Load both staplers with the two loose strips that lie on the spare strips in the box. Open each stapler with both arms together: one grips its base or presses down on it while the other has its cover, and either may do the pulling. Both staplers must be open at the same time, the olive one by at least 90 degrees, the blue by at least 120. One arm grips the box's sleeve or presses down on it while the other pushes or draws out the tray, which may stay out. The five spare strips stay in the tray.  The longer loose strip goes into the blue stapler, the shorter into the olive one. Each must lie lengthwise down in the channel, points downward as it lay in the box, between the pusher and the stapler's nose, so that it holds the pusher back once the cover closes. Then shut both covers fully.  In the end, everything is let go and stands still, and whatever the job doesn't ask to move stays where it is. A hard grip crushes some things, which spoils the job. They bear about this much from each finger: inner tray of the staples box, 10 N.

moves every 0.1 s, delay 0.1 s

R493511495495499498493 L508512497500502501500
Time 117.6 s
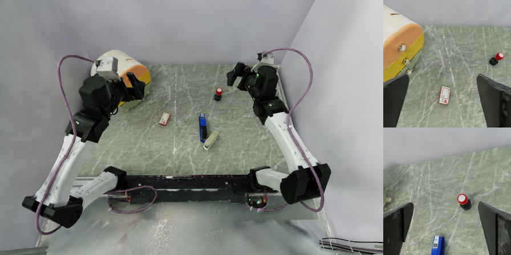C563 R547661397482524595594532510086 L444647373521521596596477484086

R485521490490499497493 L516525494500503502500
R482527487487499496494 L519531492500504503500
R478532486484498495492 L522530491502504503495
R481533486483499494492 L519523494505503502495
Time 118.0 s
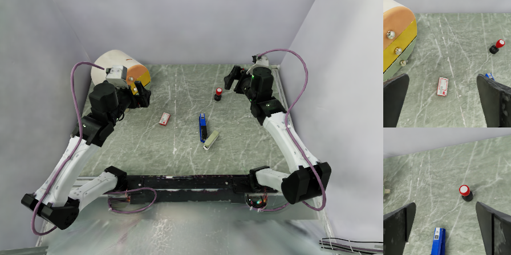C563 R542667393480534592595530510078 L449659370525527593596480480085

R482532486483500493494 L520523494507502502500
R486519489488501495500 L514515497507501501500
R486514489490501495492 L515514498507501501500
R485513489490502496492 L515514498507501500500
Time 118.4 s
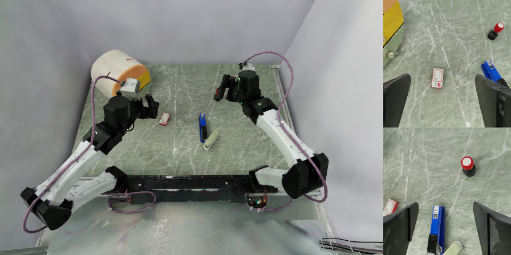C563 R536679389480551584596525508071 L456669367530527591595483474082

R481516488488501495494 L520521496507502501500
R485513491490501496500 L516516496506502501500
R486515491489501496493 L516515497506501501495
R486516490489501495493 L516515499506501500495
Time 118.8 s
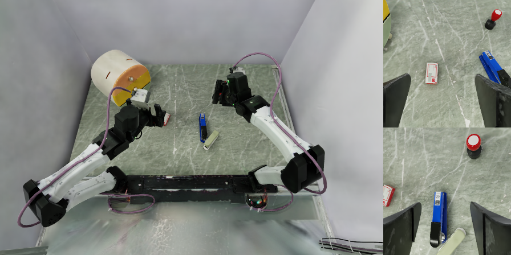C563 R531687385481562576597522506064 L462679364533527590594486469080

R481518488488501495494 L521523497506502501500
R483513490490500496500 L518520498504502501500
R485515489489501495493 L517520498505501501500
R485515489489501495494 L518517498506501500500
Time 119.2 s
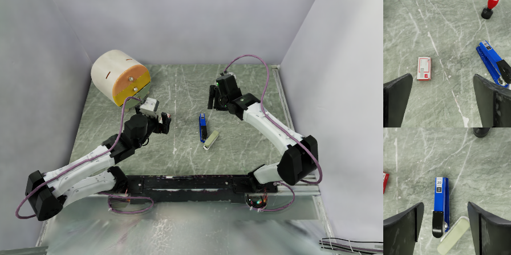C563 R526694381482572568598519506058 L467688362536528589593489465077

R480518488488500495495 L522524496506502500500
R484515490490500495500 L519519497504502500500
R485517489489501495500 L518518498505501500500
R485517490489501495500 L519515498506501499500
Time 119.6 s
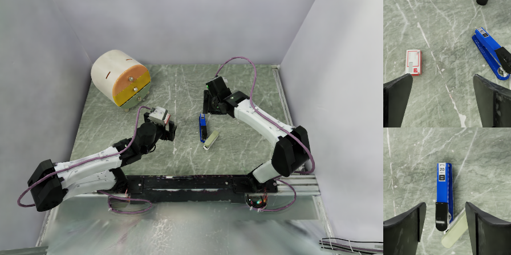C563 R520702377486582556599514505053 L473698359539529587592493461077

R480520488487500495500 L523523495506503500500
R484517490489500495500 L518519497504502500500
R489520491489499495500 L518517498505502499500
R493521493488499496500 L521514498506502497500
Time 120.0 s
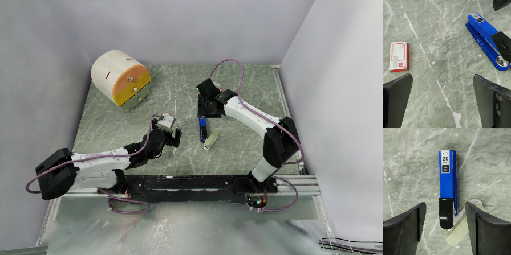C563 R516710374490588545600509504053 L479708356542531585590497457077

R493524495488498497500 L524521496505503498500
R494520496489498497500 L519519496504502499500
R496511497493499498500 L517511499505501497500
R497499499497500500500 L516503500506500495500
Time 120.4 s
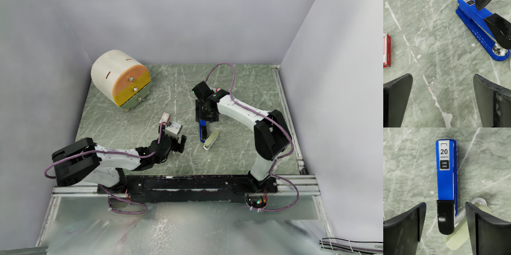C563 R515719372493594535600506504053 L485718354545532583588500453077

R497492502 L515504500505501496500
R497491503 L512506499504501497500
R497491503 L509503500504500497500
R497491503 L508501500504500498500
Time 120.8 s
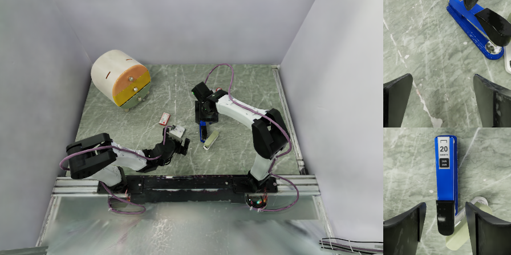C563 R515719372493594534600506505053 L489722353547531583587500451077

R498493502 L506501500504500498500
R500497500 L505500500503500499500
R501500498 L505501500503500499500
L505502500
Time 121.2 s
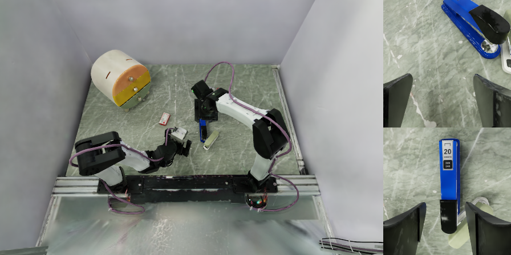C563 R514717373492594535600507504053 L491724352548530582586500450077

L504501500
L503499501
L502495502503499498500
L501494502503499498500
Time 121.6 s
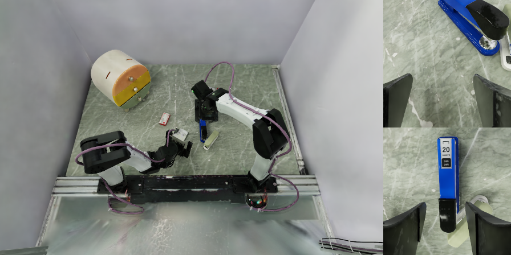C563 R514717373492594534600507504053 L492726352548530582586501449077

L500495502
L500496502
L500498502
hold
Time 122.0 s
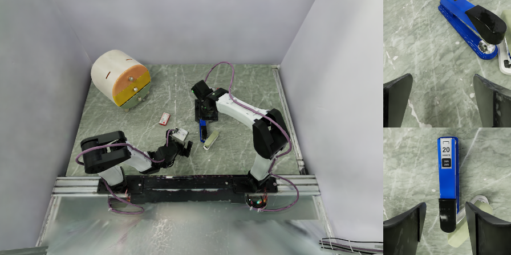C563 R514717373492594534600507504053 L492725352548528583586500450077

hold
hold
hold
hold
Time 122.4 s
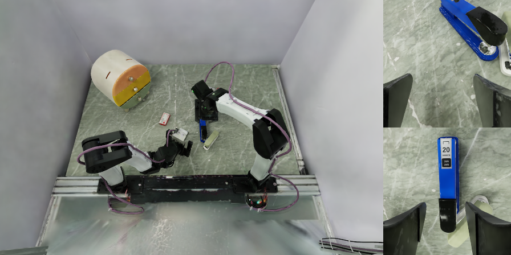C563 R514717373492594534600507504053 L492725352548527583587501450077

hold
R499502499499499499500
R499505496
R498508494497499498500
R498512491496499497500
R498516489495499496500
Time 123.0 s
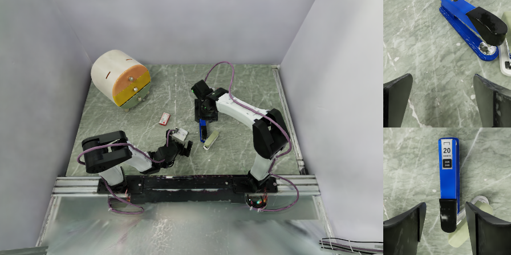C563 R514718373493594534600507504053 L492725352548527583587501450077

R498517487495498495500
R500518488494498495500
R502519489494499495500
R504519491494500494500
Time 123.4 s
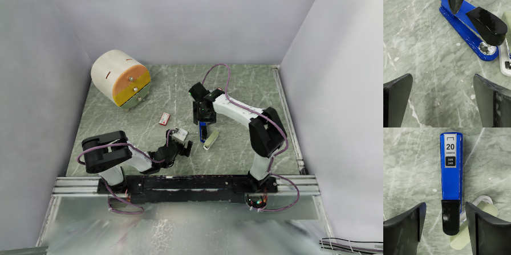C563 R513722371494595531600504505053 L492725352548527583587501450077

R504517491495500495500
R504515492495499495500
R504513492496499496500
R504514492496499496500
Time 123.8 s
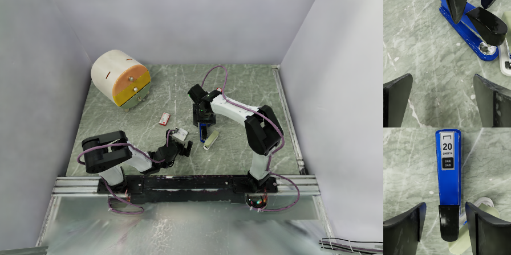C563 R513725371497596528600502504053 L492725352548527583587501450077

R504513492496499496500
R504512492496499496500
R504510492497499496500
R503508493497499497500
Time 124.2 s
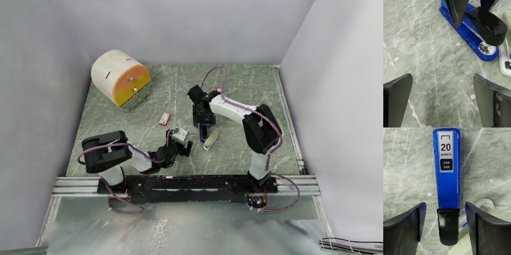C563 R514727370498597526600501504053 L492725352548527583587501450077

R503506493498499497500
R503506493498499497500
R503506493498499497500
R503506493498499497500
R504505494498500497500
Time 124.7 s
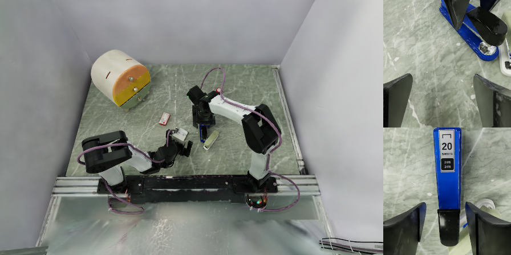C563 R513727370498597525600500505053 L492725352548527583587501450077

R505504496
R505503497
R504502498
R503502499
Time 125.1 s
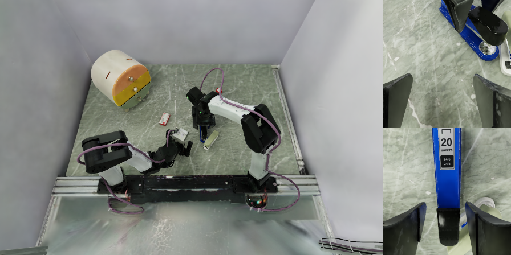C563 R514728369500597524600499505053 L492725352548527583587501450077

R502502499
R502501499
hold
hold
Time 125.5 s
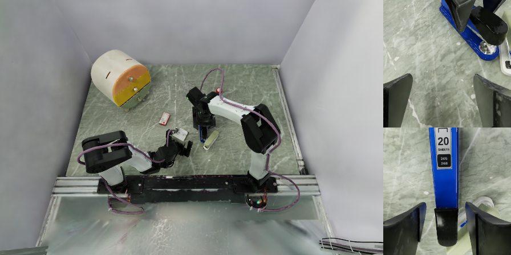C563 R514728368501597524600498505053 L492725352548527583587501450077

hold
hold
R500500501500500501494
R500499501500500501494
R500500501500500501488
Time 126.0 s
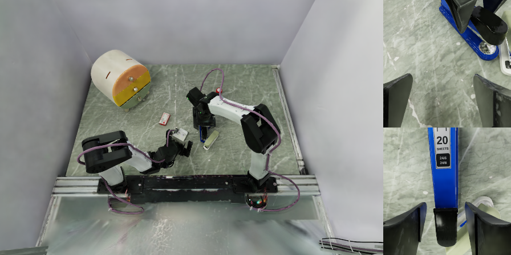C563 R514729368501597524600498505047 L492725352548527583586501450077

R499499501500500501488
R499499501500500501488
R499499501500500501488
R499499501500499501488
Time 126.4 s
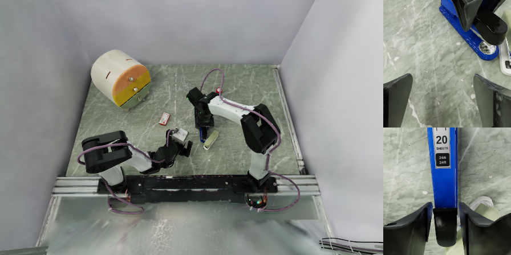C563 R514729368501597524600498505033 L492725352548527583586501450077

R498499501500499501488
R498499500500499501488
R498499500500499501494
R498499500500499501494
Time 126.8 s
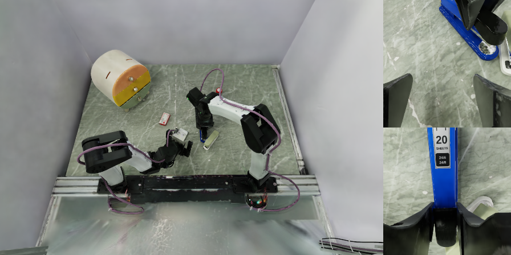C563 R514729368501597524600498505027 L492725352548527583586501450077

R495498502500506501494
R491497503500513501504
R488497505500519501500
R486497507500524500500
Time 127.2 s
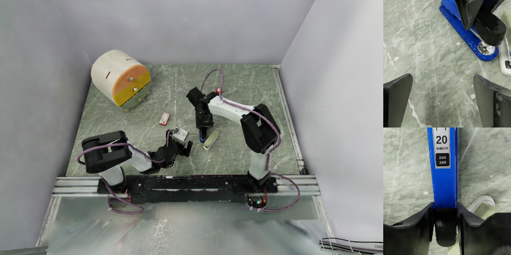C563 R513729369502597523600499498027 L492725352548527583586501450077

R485497507501526499500
R485498506501526499500
R489498504502520499500
R491497504501519499500
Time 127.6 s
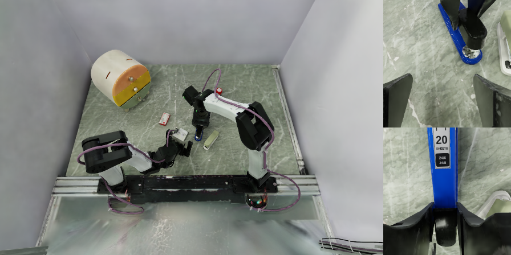C563 R509729371506597522597499477027 L492725352548527583586501450077

R491497504501518498500
R490497505501518498500
R490498505502518498500
R491499504502519498500
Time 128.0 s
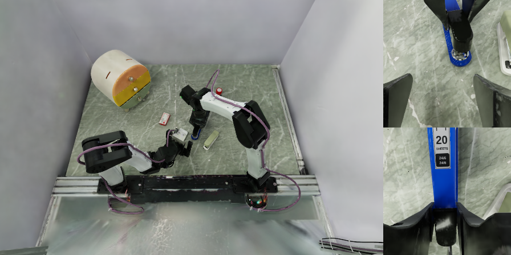C563 R507729372510597520593499463027 L492725352548527583586501450077

R491499505502518498500
R493499504502513498500
R496498502502508498500
R498498501502505498500
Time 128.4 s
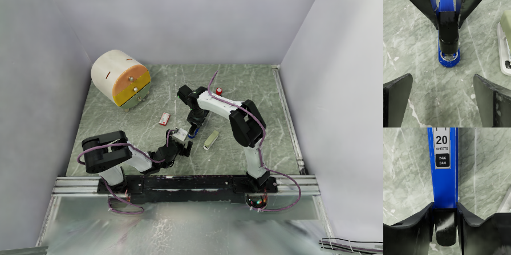C563 R505729373512597520587499451027 L492725352548527583586501450077

R499498501501503498500
R499498501501502498500
R498498501
R498498501
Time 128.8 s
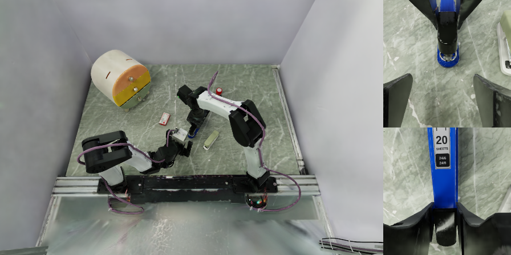C563 R505729373513597519586498450027 L492725352548527583586501450077

R499498501
R500498502
R502498502
R502498502
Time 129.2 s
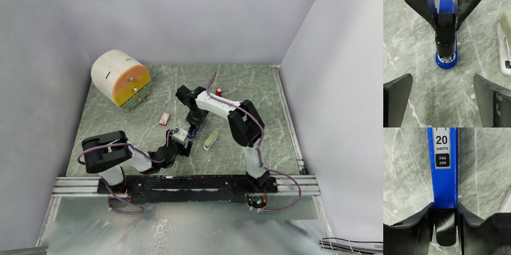C563 R505729372514597519586498449027 L492725352548527583586501450077

R502499502
R502499502
R501499502
R501499502
R501499502
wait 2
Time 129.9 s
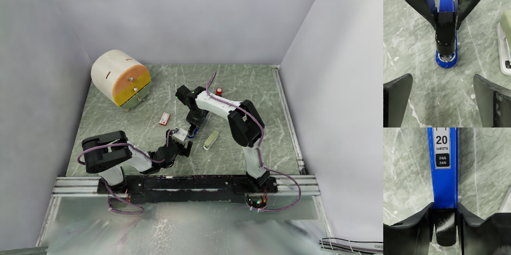C563 R505729373514597520586498449027 L492725352548527583586501450077

hold
R500499501501500500514 L505504506
L510508512
R500499500500500501521 L515511518
R498499498499500502511 L520509523
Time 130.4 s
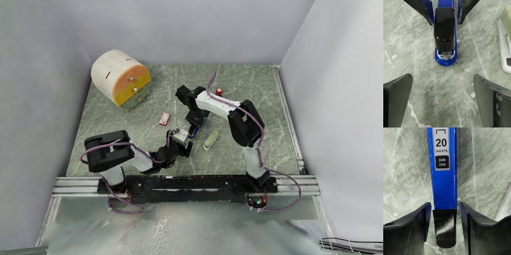C563 R506729373516596521586497449042 L493729353548530582586503449077

R495495495500500503508 L521503525502500497500
R492491492501500504500 L521501524502501496500
R489488487501500504500 L518501521503501496500
R487485484502499505500 L515501519503501497500
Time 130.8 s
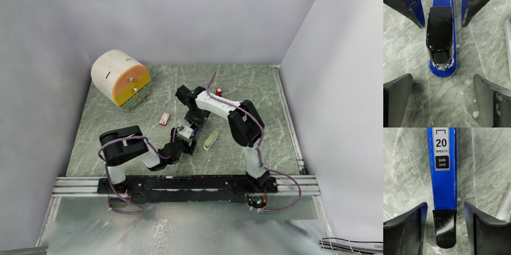C563 R505729373516596521586497449049 L497732359548530582586501449077

R489485485502500505500 L511500515502501498500
R492488485501501504500 L507500511
R496494485 L504500508
R498500484498501501500 L504500507
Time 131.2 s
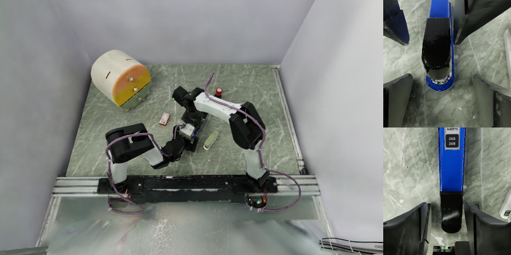C563 R501725371512596524587502450049 L499732361549529582586500449077

R499502485 L504500507
R501504487497501500500 L503500507
R503506488496501499500 L502500506
R504509488496501498500 L500501503
